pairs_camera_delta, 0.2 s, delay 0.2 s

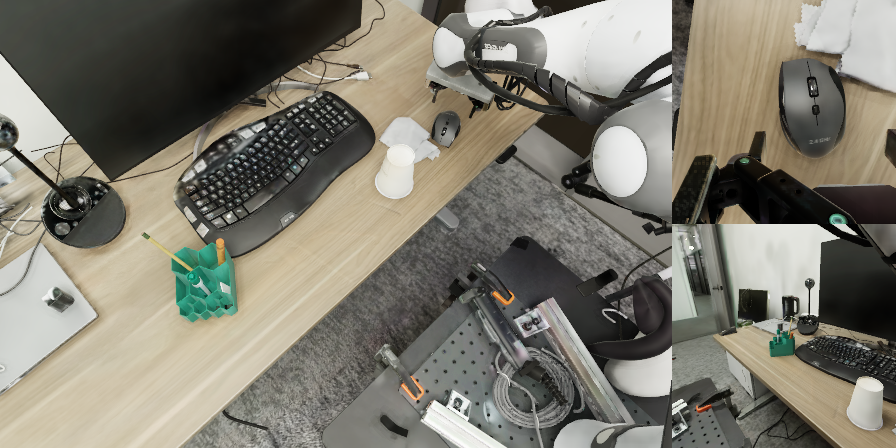R 272 -270 1007, -1 45 89, -87 -44 21, 88. Camera 857, 1 -45 -89

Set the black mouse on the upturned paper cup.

position x=+0 y=+7 z=+29 rotation rx=+0.0 ry=+2.1 rz=+3.6
